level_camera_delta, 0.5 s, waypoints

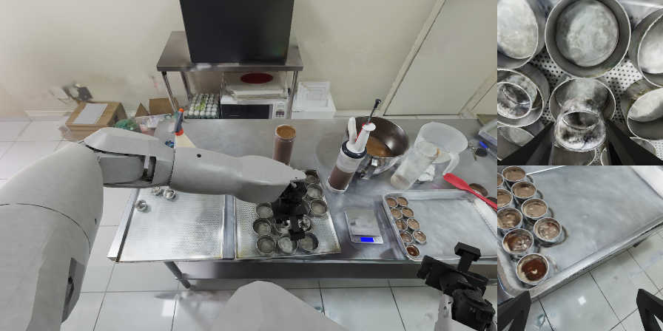R 556 726 211, 47 63 62, 86 -15 -49, 89. L 122 759 374, 1 100 0, -98 1 -17, 41. Base. Head 31 51. Camera 825, 0 78 63, 100 0 0

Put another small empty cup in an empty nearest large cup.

R500500500501500500500 L500529500500500500497 B500500500 E500499
